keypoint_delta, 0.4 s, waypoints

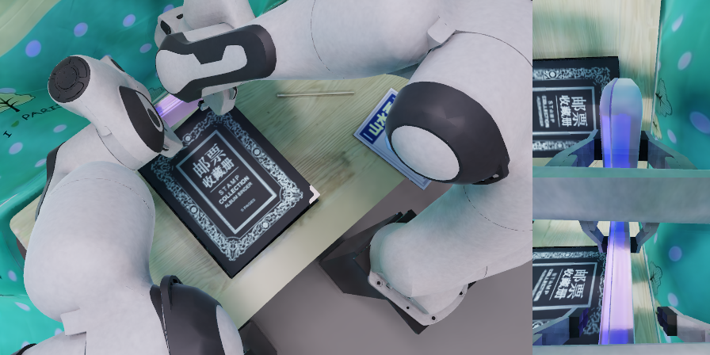R -152 878 373, -30 92 -24, -65 -1 76, 74. L -218 879 313, 19 97 15, -64 1 77, 29. Camera 1056, 0 98 21, 100 0 0

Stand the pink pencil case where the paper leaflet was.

R503497497504500496499502504 L500500500504500495496500505
